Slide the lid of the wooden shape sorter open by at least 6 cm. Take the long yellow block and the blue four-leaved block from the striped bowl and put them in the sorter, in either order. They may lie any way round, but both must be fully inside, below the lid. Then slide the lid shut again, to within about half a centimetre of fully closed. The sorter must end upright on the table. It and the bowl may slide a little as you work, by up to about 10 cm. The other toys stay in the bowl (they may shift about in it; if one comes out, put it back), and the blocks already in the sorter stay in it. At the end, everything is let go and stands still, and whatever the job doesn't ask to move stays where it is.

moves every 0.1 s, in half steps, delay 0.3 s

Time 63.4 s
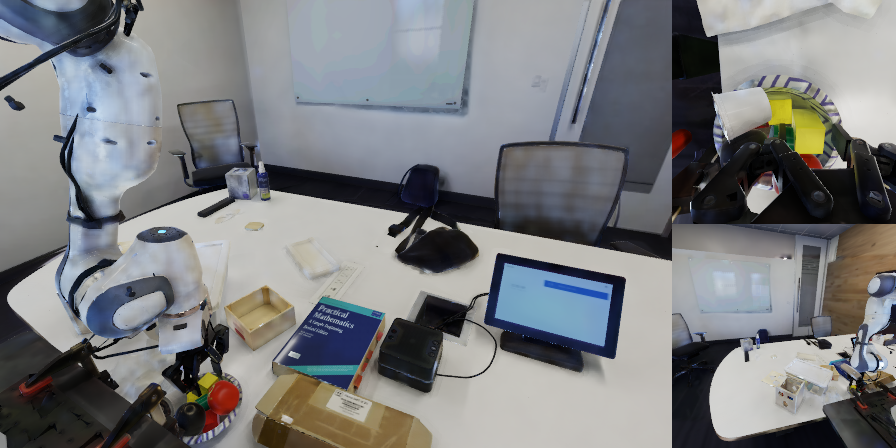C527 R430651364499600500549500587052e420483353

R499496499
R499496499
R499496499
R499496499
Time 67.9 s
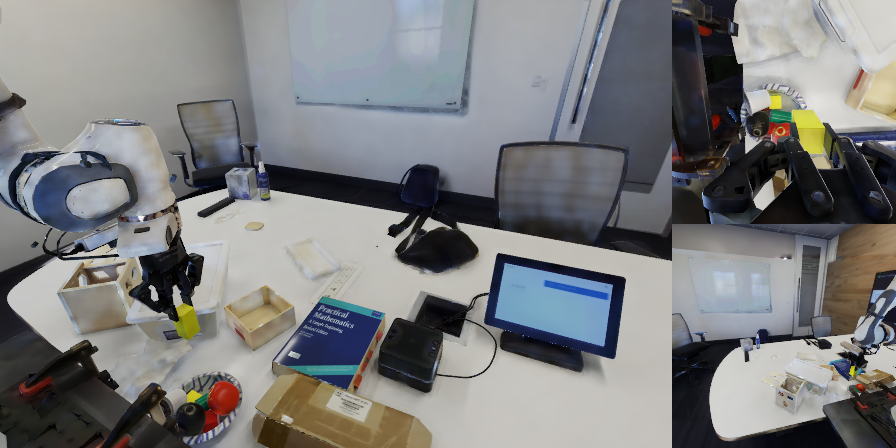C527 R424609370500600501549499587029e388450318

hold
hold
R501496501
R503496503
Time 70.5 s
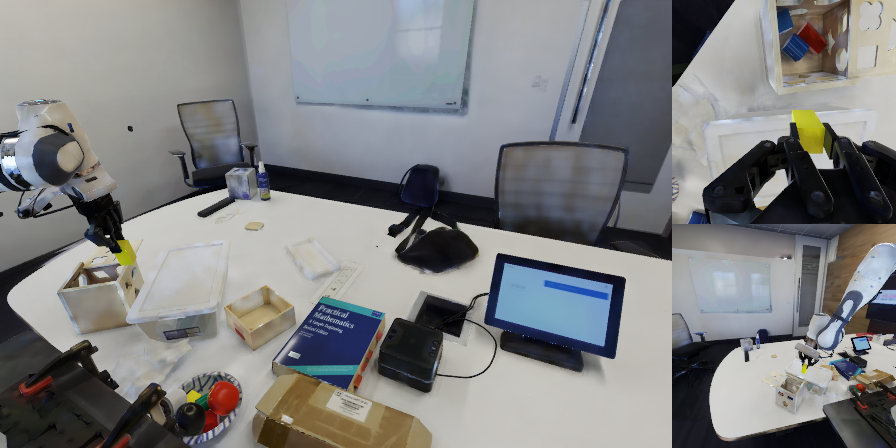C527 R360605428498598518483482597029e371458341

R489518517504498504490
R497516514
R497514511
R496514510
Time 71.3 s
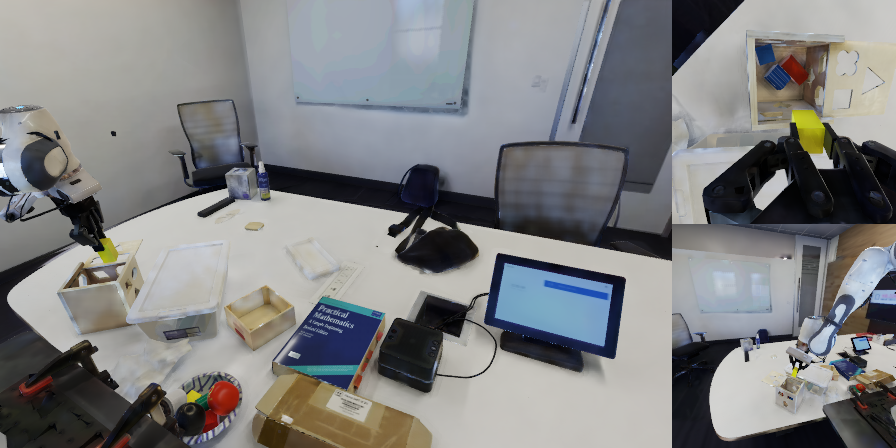C527 R347608433494598521475478594029e366461345

hold
R499496499
R500496497
R500496497
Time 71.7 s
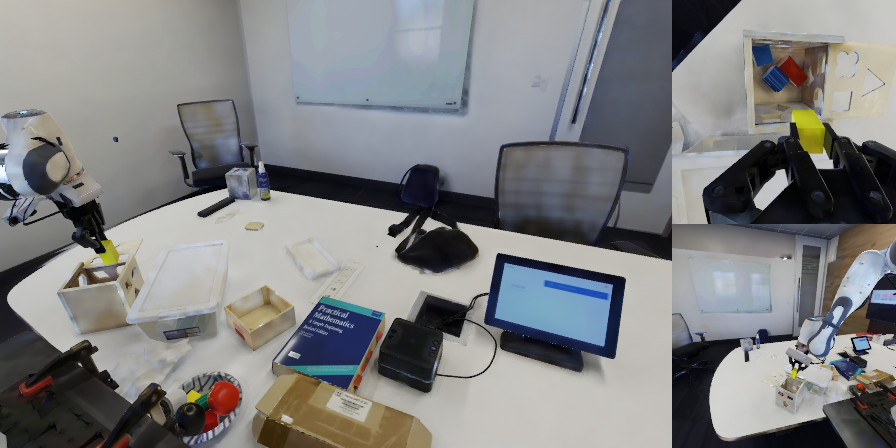C527 R347609434494597522475477594029e366462347

R501496499
R501496499
R501496499
R500496497
R500496497
R500496497
R501496499
R501496499
R500496497
R500498497
R501498496
R501500496
R501500496
R501500496
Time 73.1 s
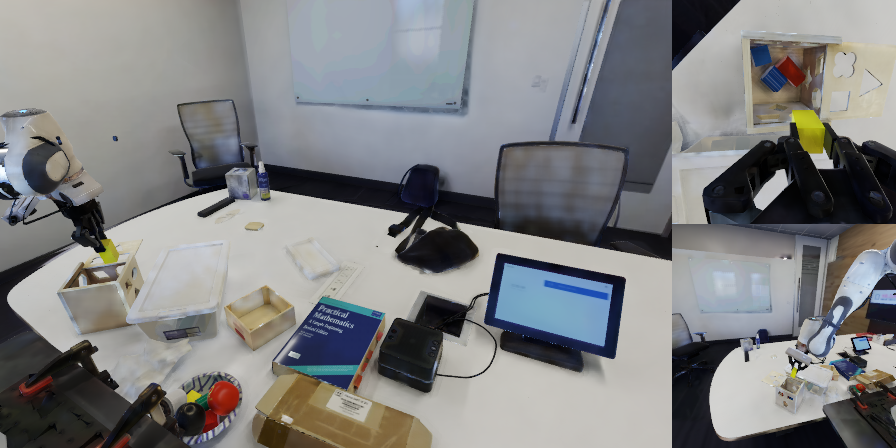C527 R347609434493597522475477594029e366462347

R500530503
R497558511
R497566517
R495588528
R490602541
R490588541
R489596542
R488602544
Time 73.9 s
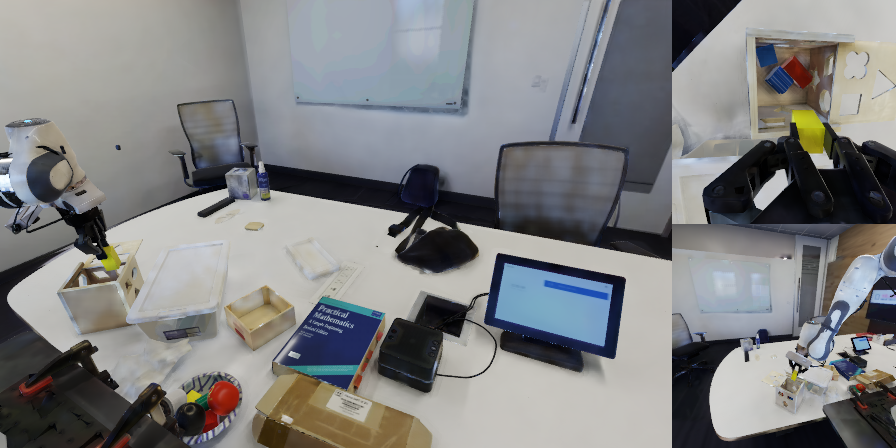C527 R347615433494598521475478594029e365465351

R489582540
R489582537
R489580537
R489576534
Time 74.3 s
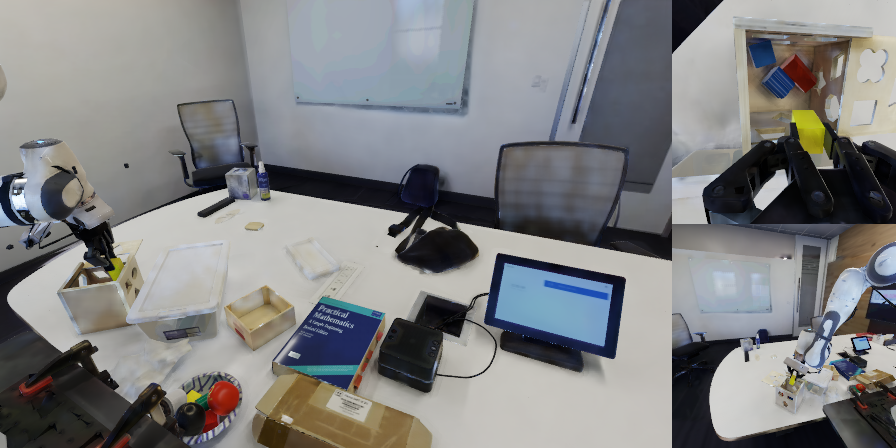C527 R347626436494598521475479594029e363473359

R490574533
R490564530
R490556527
R492542520
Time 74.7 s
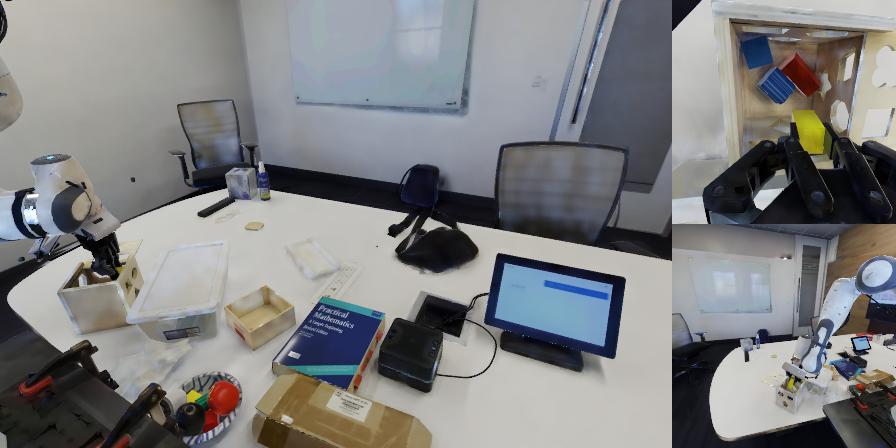C527 R346634439495598520474479594029e362480365

R493534513
R494526511
R494522511
R494520511504500501514
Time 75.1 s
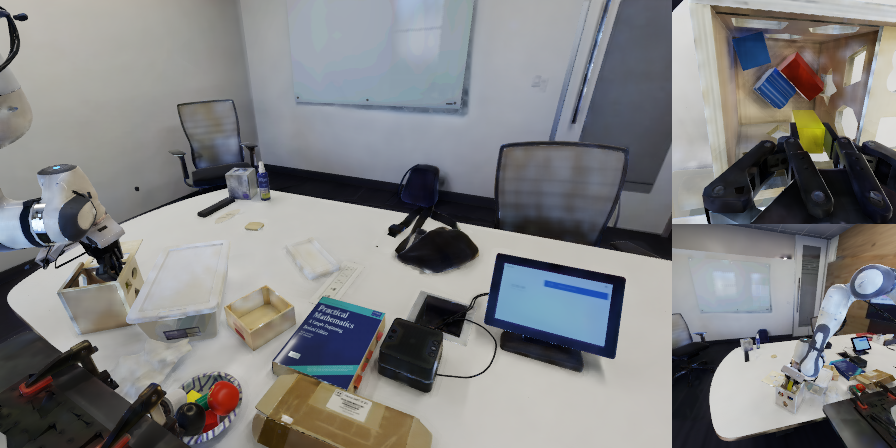C527 R346639440495598520474479594029e361484368

R494518511504500501509
R494518511503500503509
R494518509
R496516507
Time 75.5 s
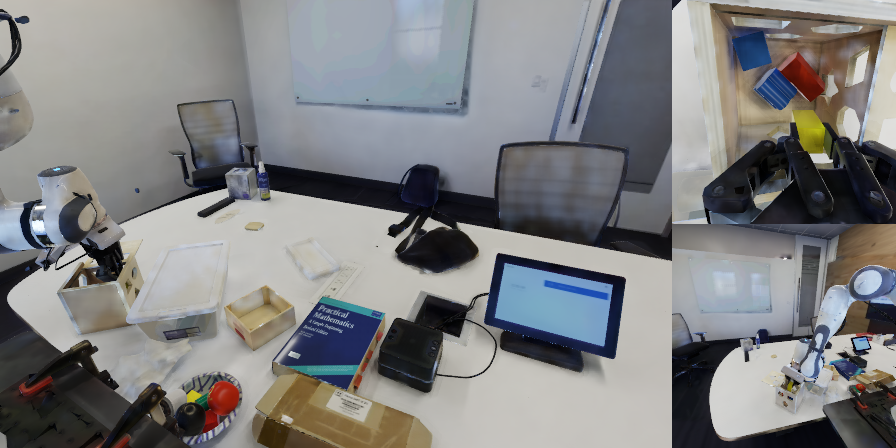C527 R346640440495598521474478594032e361485369

R499510507
R500504506
hold
R500496500
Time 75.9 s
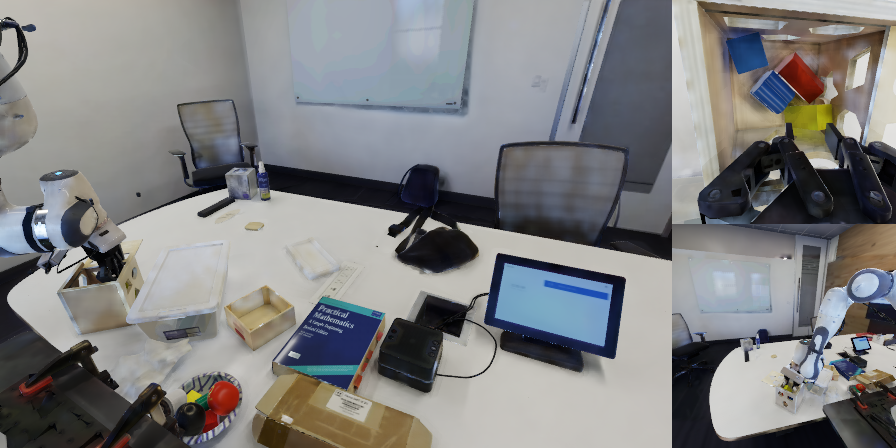C527 R345642441494597522475477594038e361487370

R500494497
R501496496
R503474489
R506452480
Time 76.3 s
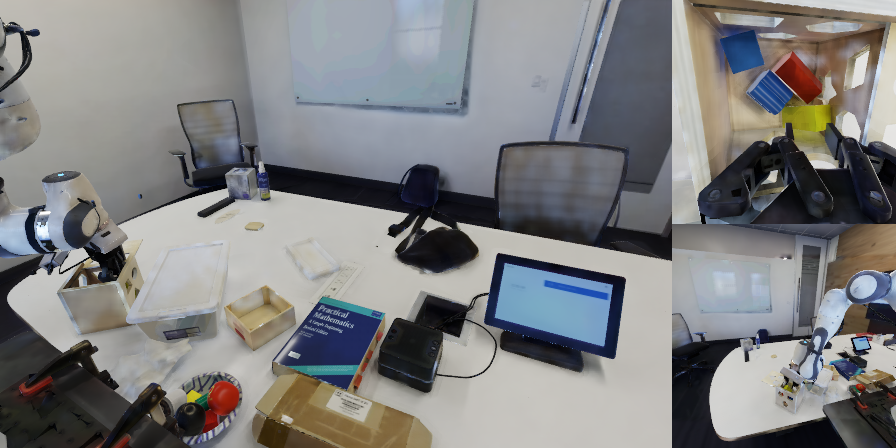C527 R345643442493597522475477594038e362487370

R507414470
R510380459
R512354450
R514342441
R515346436494500497461
R515358433494500497461
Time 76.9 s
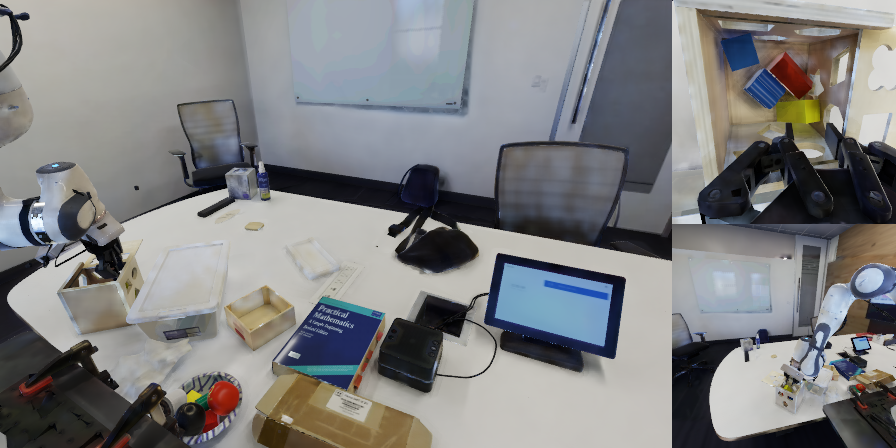C527 R345635442493597524475475593038e363482366

R515386436494500497464
R515414442491500497474
R514446452491500497483
R511470463494500497492
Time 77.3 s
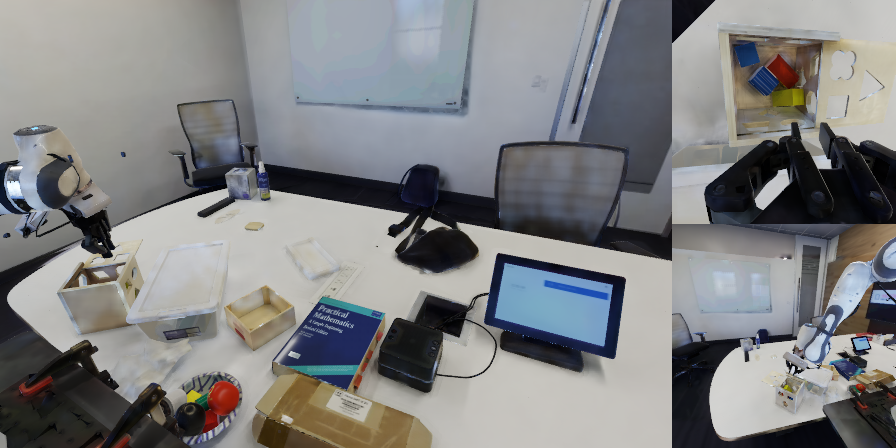C527 R346614439492596525475474593021e365468354

R510486470494502497500
R510494473494502497500
R508496477494502497500
R507494479
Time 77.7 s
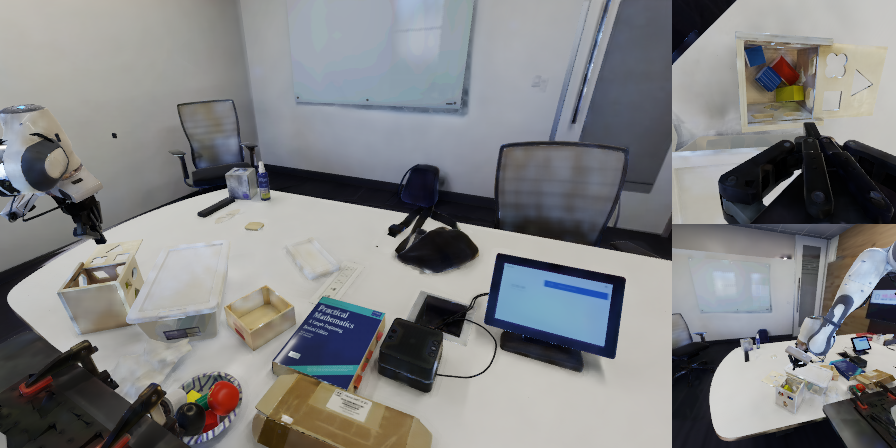C527 R346606435492597524474474593000e367461346

R507492482
R503490486
R501492490
R501496496
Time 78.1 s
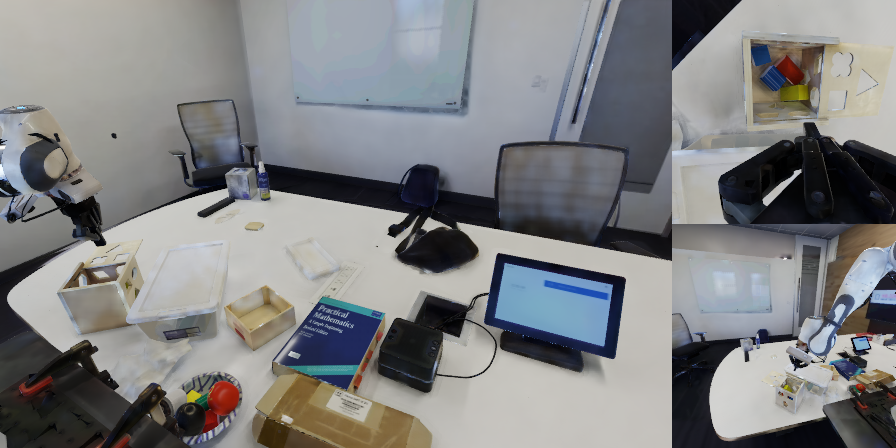C527 R347607434493597523474476594000e367461345

hold
hold
R500504503
R499504504
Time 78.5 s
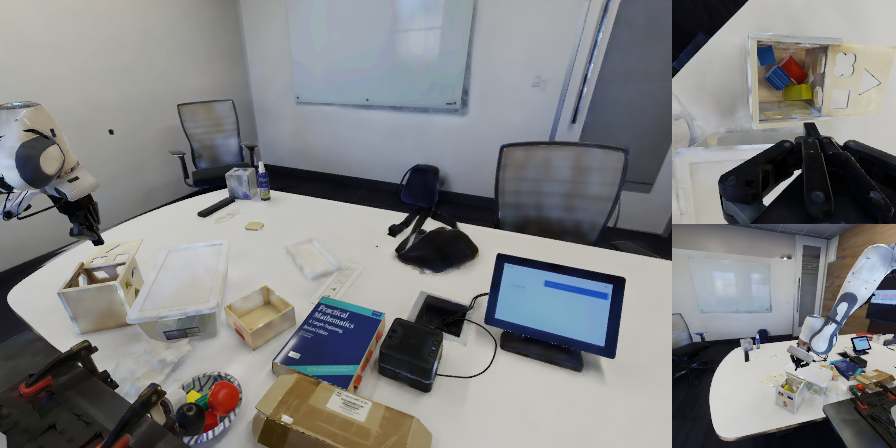C527 R347605432494597522475477594000e367460343

R499504504
R499504504
R499504504
R499504504
R499504504
R499504504
R499504504
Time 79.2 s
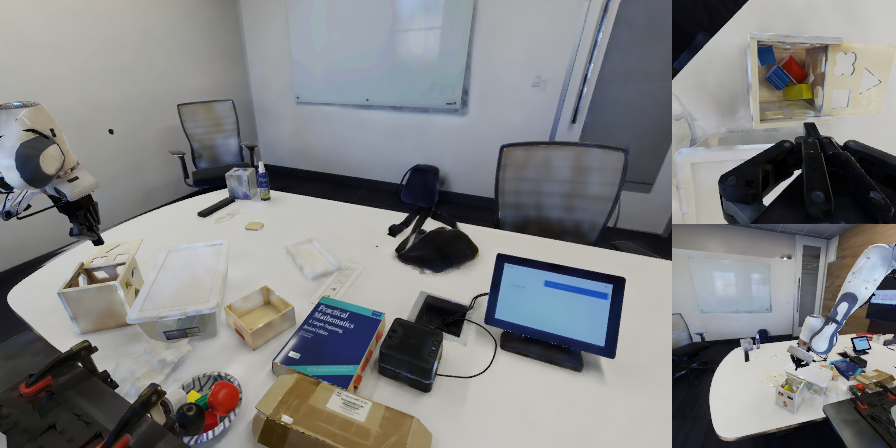C527 R347605432494597522475477594000e367459343

R499504504
R499504504
R499502504
R499502504
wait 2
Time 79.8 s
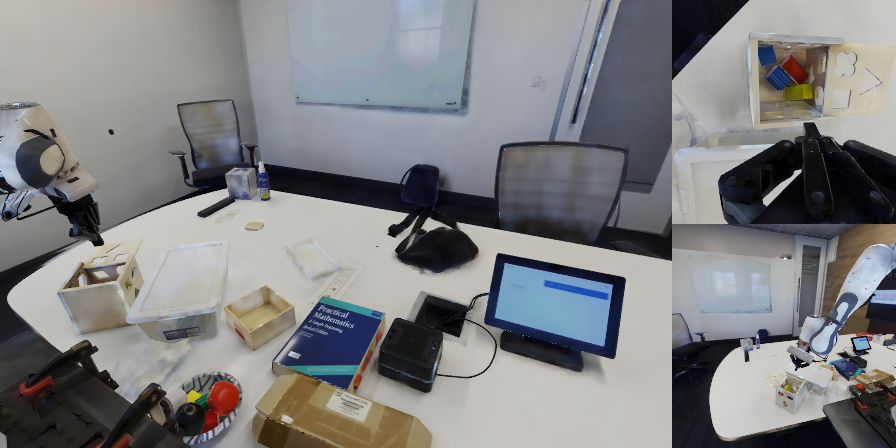C527 R347606432494597522475477594000e367460343

hold
hold
R489506526497500500500
R478512554494500500500
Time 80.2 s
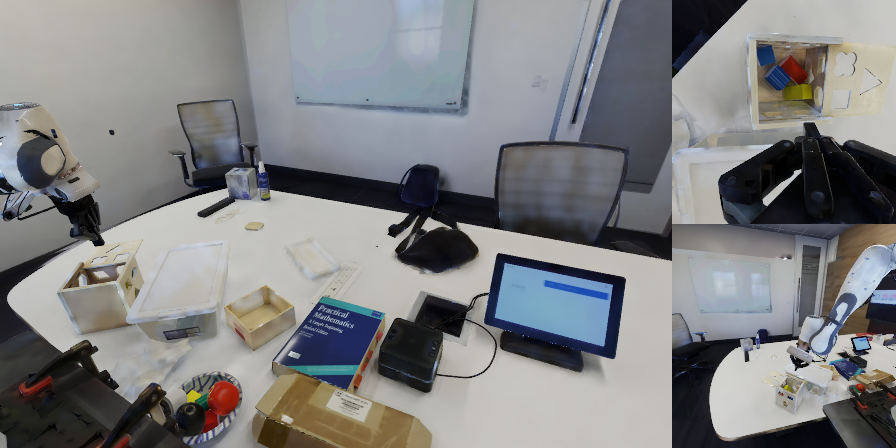C527 R347606432494597522475477594000e367460344

R467520577491500497500
R469520565491500497500
R465526570491500497500
R467528574489500497500
R467528585487500496500
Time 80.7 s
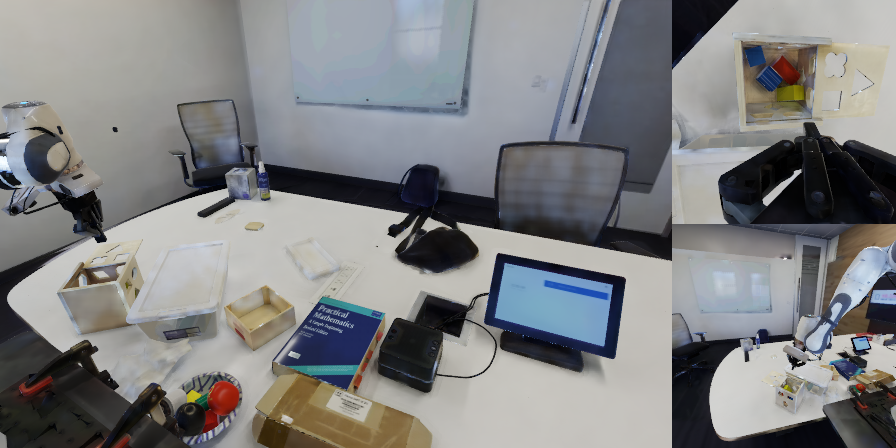C527 R345606438494598520475479594000e366462347

R475522568491500497500
R472524574491500497500
R471526575490500496500
R464526585487500496500
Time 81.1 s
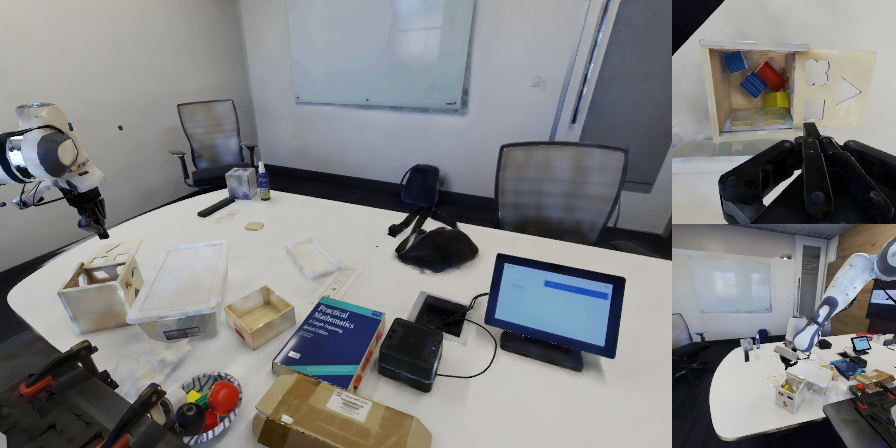C527 R340609448495599516475483595000e363468354

R469520571491500497500
R469522577491500497500
R468524578489500497500
R464524588487500496500
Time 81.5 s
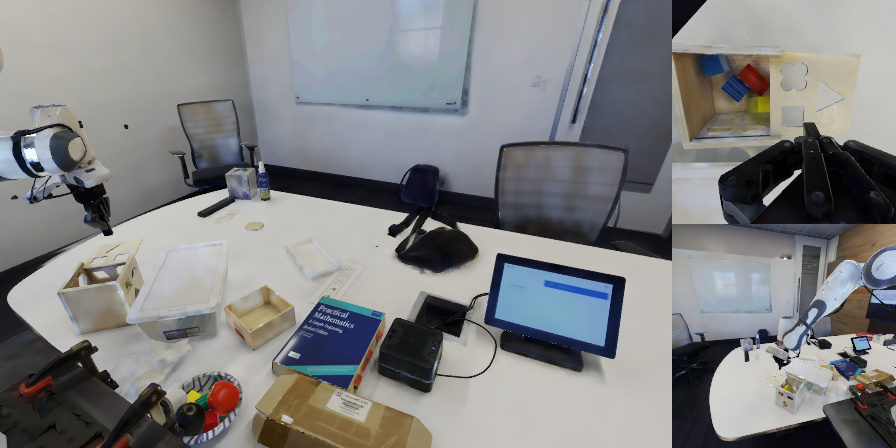C527 R336612458496599512474488596000e360476361

R469520574491500497500
R467526579491500497500
R465530581491500497500
R461534591489500497500
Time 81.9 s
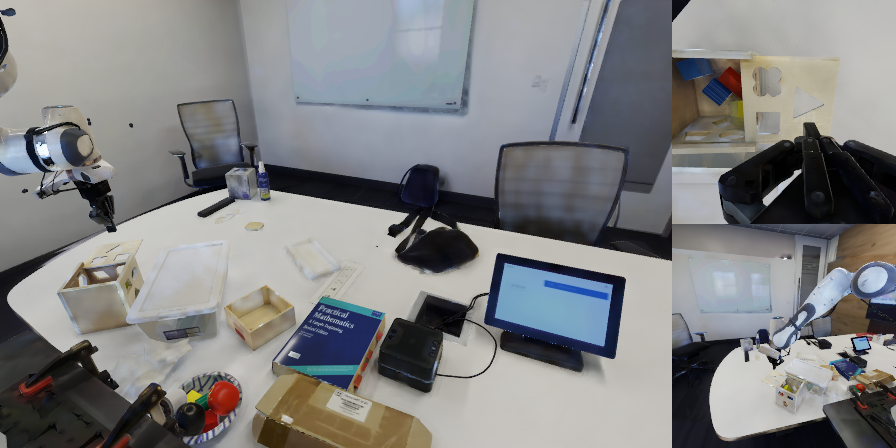C527 R332615468498600507474493596000e358485367

R468526575491500497500
R472548562493500499500
R478570548
R480584543
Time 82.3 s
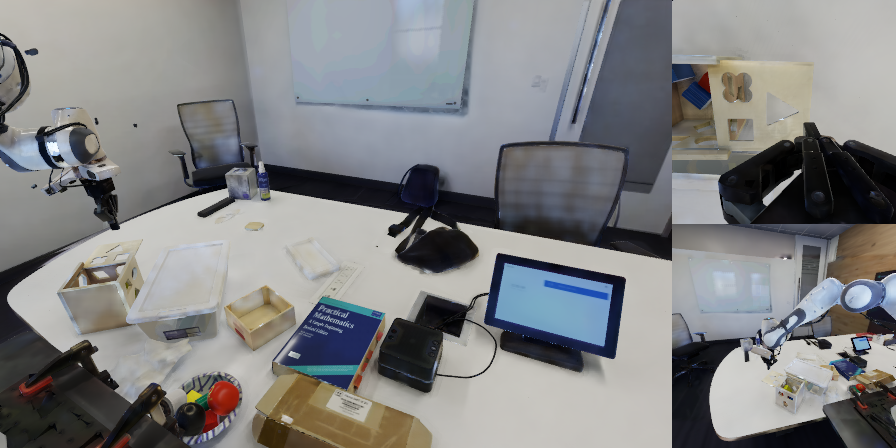C527 R328618477499600502474498597000e356496373

R492580509
R501570476
R501540473
R507512453
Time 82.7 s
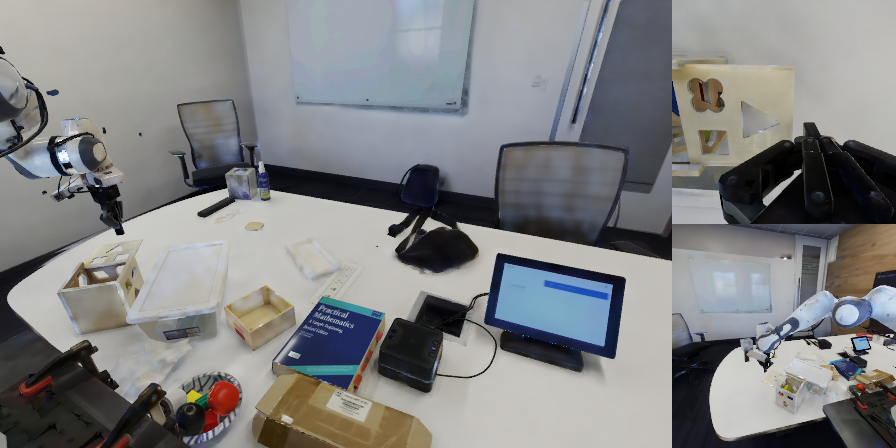C527 R326627482500600500475500597000e354509378

R514494432
R514486432
R521478414
R522474401
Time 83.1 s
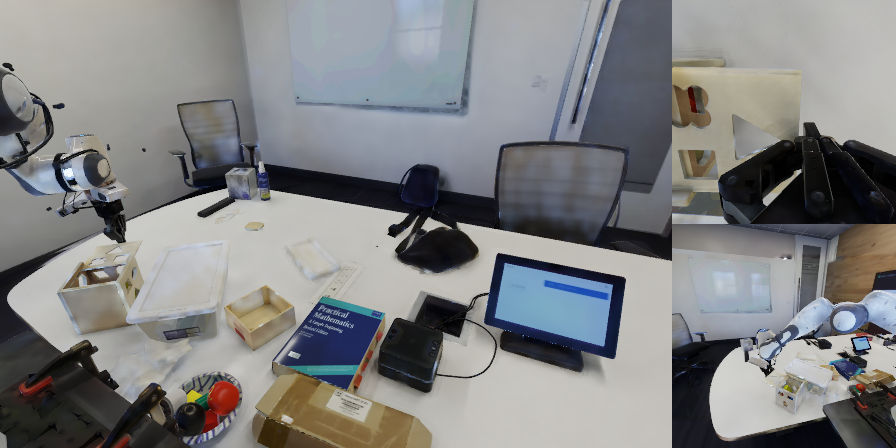C527 R326637479500600500474500597000e354513378

R519472412
R522472401
R526472394
R522474409
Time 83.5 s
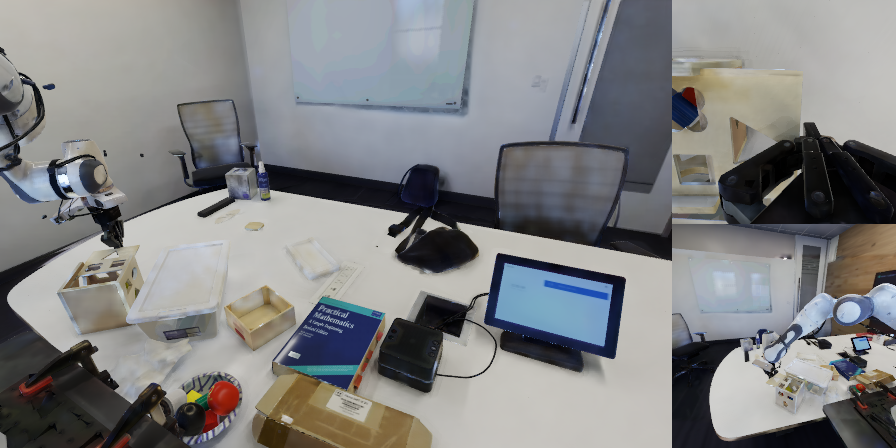C527 R328638471500600500474500597000e354505376

R521474416
R517474426
R514474438
R510476445
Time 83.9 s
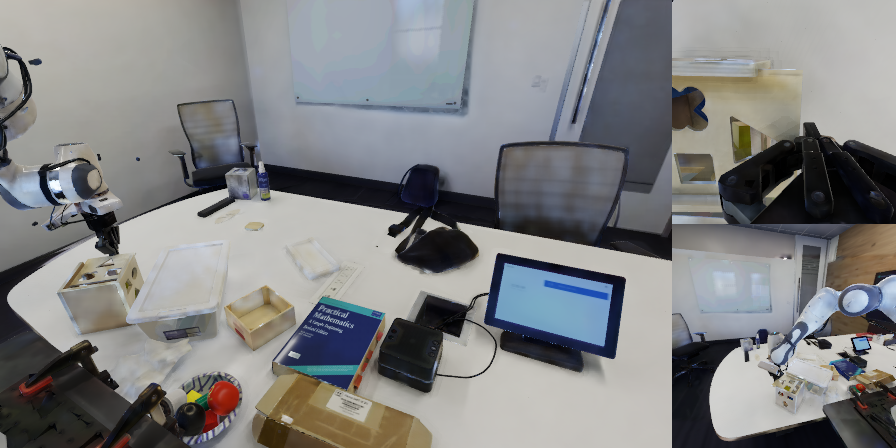C527 R331637461500600499474501597000e355497374

R508476458
R504478467
R500450486
R496422501
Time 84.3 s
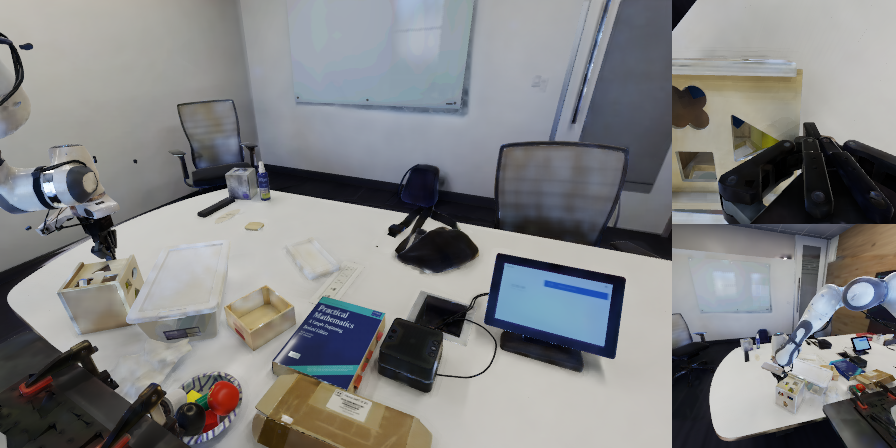C527 R333637454500600499474501597000e355493372

R494384506501500501540
R496358501500500500540
R501350487497500500540
R505352472497500500540
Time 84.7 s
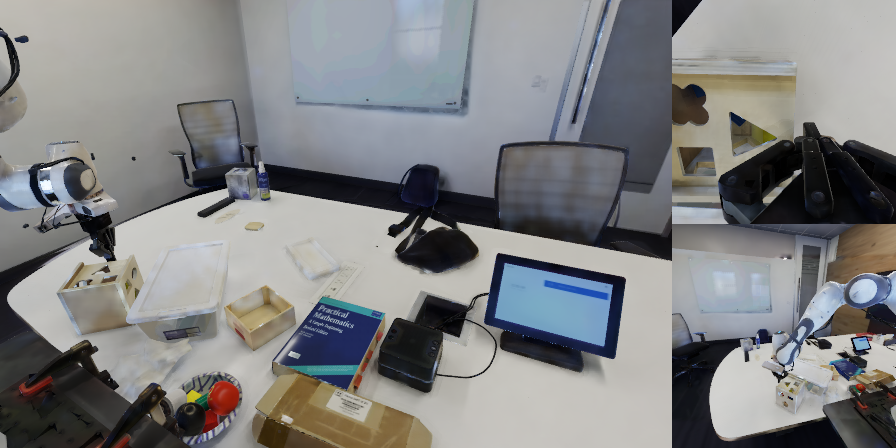C527 R333633455500600500474499597001e356489370

R510380462496500499540
R511406455496500499540
R511442458496500499540
R508468463497500500540
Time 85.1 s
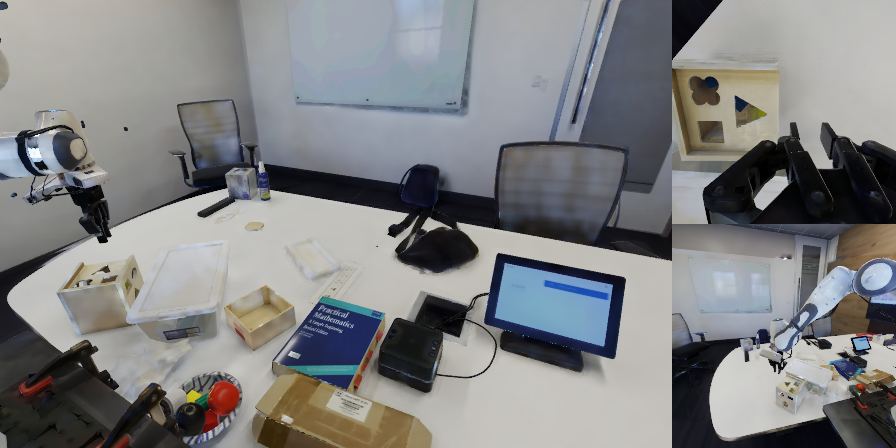C527 R332614458499600501474498597033e357481364

R508484469497500500532
R507488473497500500524
R506488477499500499515
R504484482499500499506
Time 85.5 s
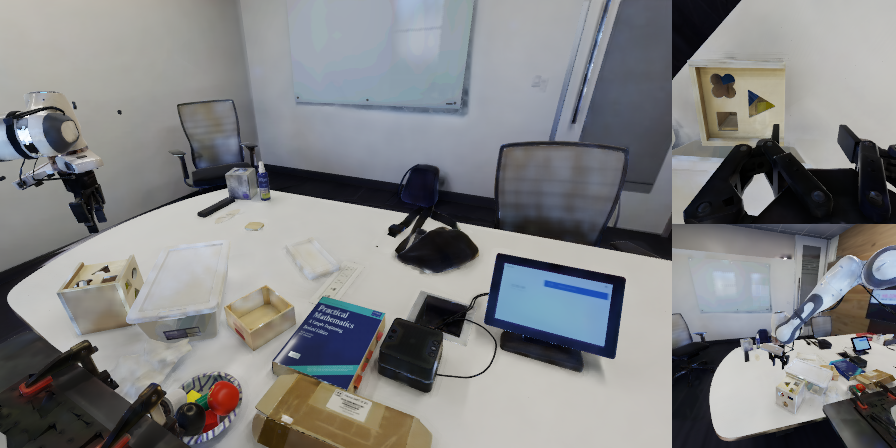C527 R332606455499600501475499597068e359475360

R503484483
R501486487
R501492490
R501496496
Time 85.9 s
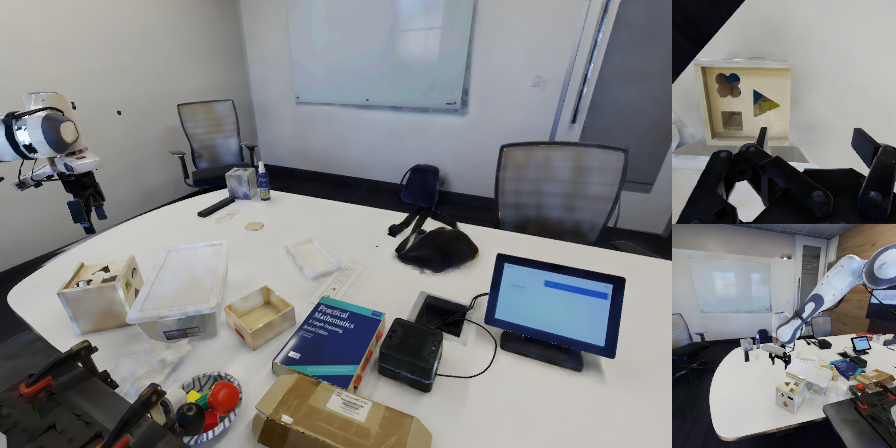C527 R333606454500600500475500597087e359474359

R501502499
R499504501
R499504501
R499504504
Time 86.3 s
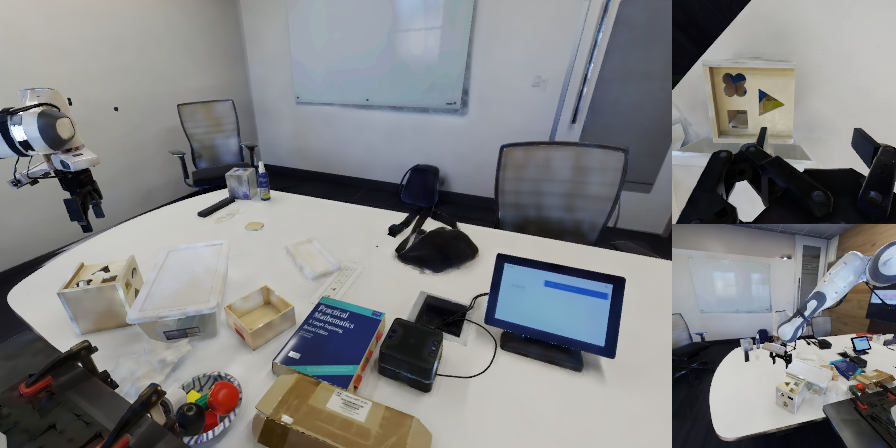C527 R333604452500600500475500597087e359472358

R499504504
R499504504
R499504504
R499504504
R499504504
R499504504
R499504504
R499504504
R499502504
R497502506
R497500506
R499500504
hold
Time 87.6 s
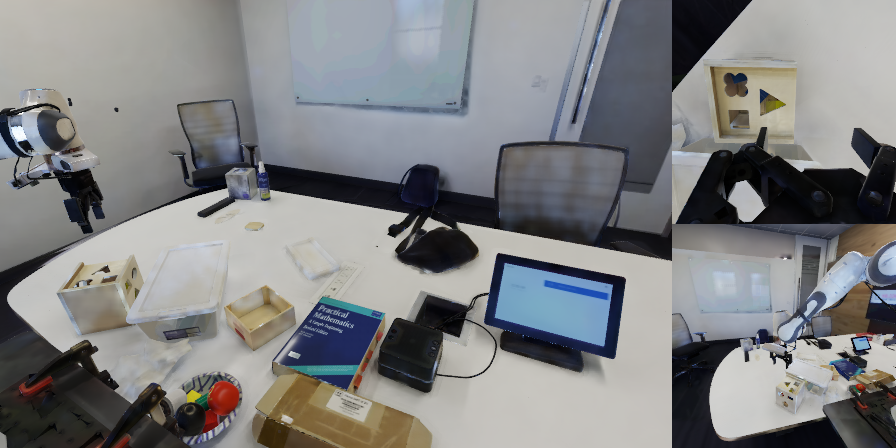C527 R333605452500600499475501597087e359472358

hold
hold
hold
hold
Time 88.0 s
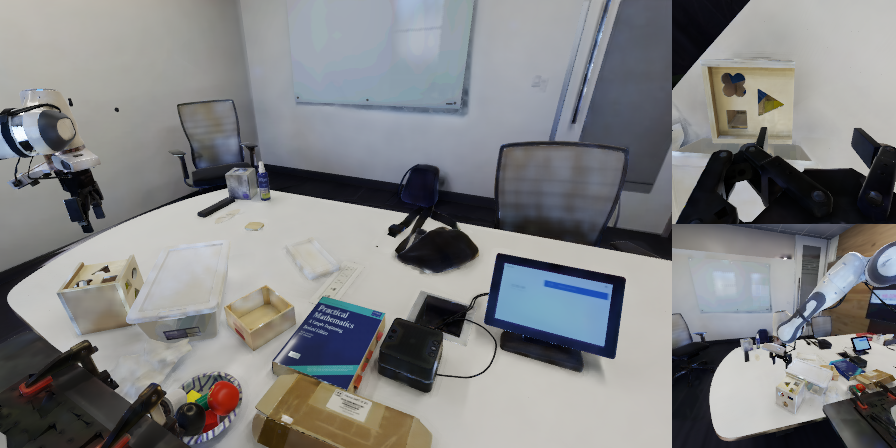C527 R333605452500600500475500597087e359473358

hold
hold
hold
hold
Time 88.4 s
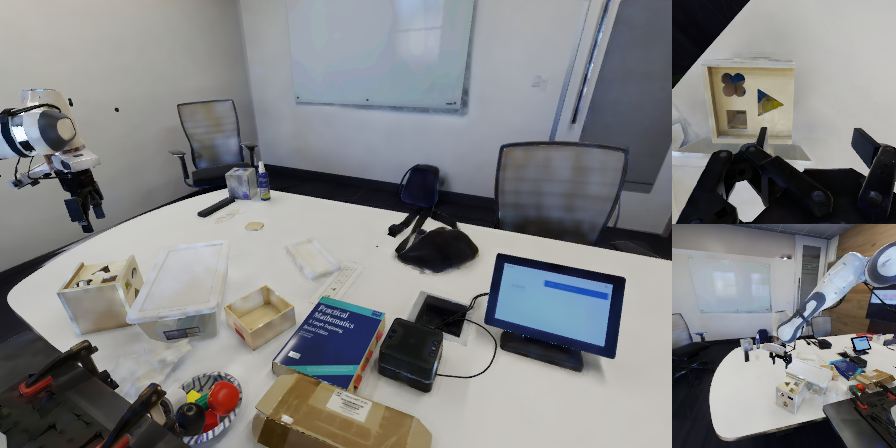C527 R333605453500600500475500597087e359473358

hold
hold
hold
hold
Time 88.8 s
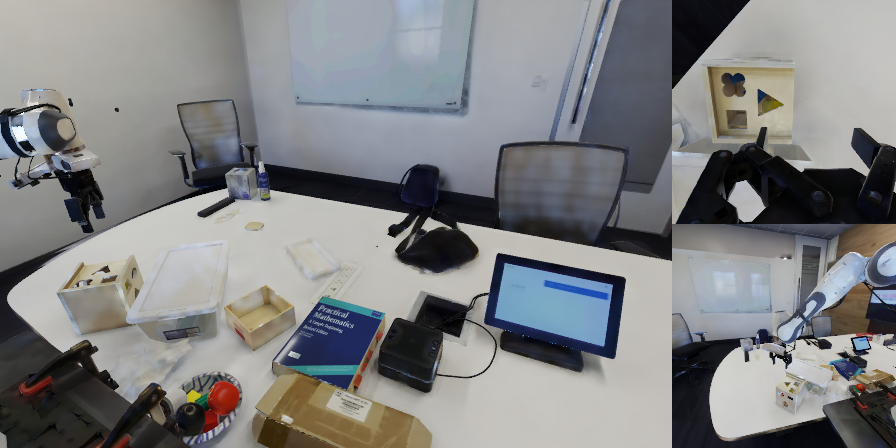C527 R333605452500600500475500597087e359473358

hold
hold
hold
hold
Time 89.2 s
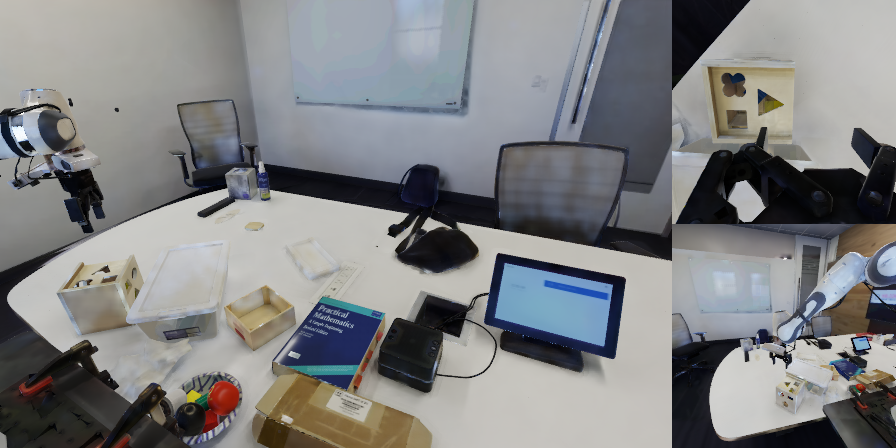C527 R333605452500600500475500597087e359473358

done
